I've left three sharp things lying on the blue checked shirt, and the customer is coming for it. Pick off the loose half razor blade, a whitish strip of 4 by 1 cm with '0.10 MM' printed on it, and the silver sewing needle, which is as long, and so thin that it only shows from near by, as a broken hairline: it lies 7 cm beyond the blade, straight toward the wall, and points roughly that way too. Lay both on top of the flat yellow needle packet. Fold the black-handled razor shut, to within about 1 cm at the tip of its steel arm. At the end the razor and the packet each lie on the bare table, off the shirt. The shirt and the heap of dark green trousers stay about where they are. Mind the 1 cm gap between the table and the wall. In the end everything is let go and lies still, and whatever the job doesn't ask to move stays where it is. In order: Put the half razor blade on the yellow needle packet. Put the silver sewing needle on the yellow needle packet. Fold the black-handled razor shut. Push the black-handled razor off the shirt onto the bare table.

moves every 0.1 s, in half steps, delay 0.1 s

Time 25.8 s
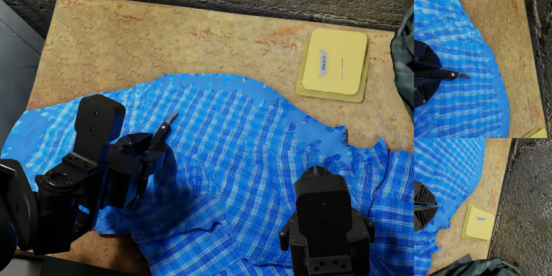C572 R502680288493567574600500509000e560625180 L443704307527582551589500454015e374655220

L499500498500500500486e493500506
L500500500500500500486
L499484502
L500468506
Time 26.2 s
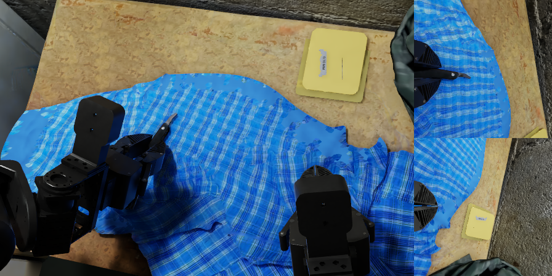C572 R502680288493567574600500509000e560625180 L443704307527582551589500453015e374655220

L501456512
L500454515e509506527
L501470510e498502523
L496488509
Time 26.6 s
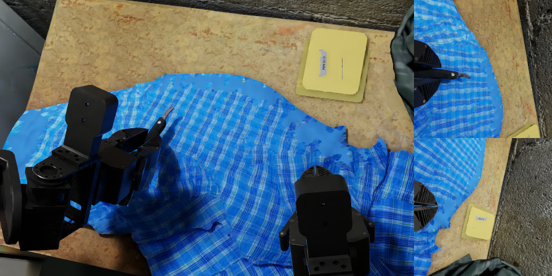C572 R502680288493567574600500509000e560625180 L443696309527582551589500454015e377656223

hold
hold
L496496524
L492494548
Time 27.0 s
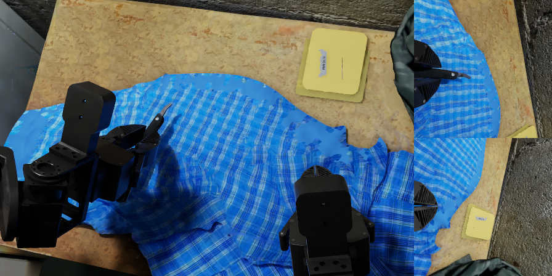C572 R502680288493567574600500509000e560625180 L443696309527582551588500453015e375655226

L483494585503514503490
L482496608503528505490e422468644
L470496632508532508490e400440666
L470498638508532508490
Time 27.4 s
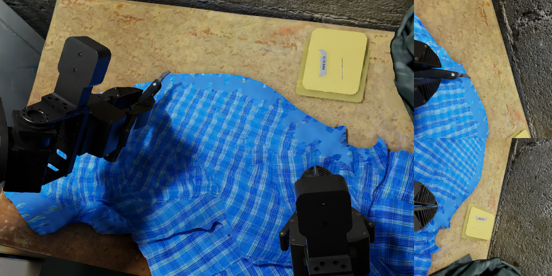C572 R502680288493567574600500509000e560625180 L440696329534581547579502439015e366650248

L472510633507530511490
L475518626506526509490
L481538586503514505490
L484554550
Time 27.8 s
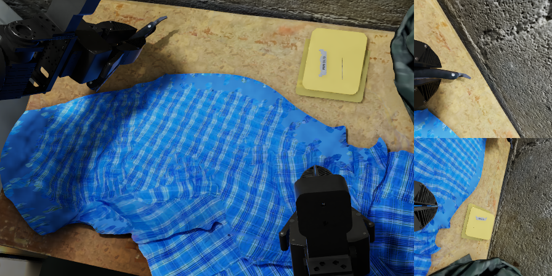C572 R502680288493567574600500509000e560625180 L436698351538581544568508427015e357638268

L495550514
L499532504
L503516503
L502512499
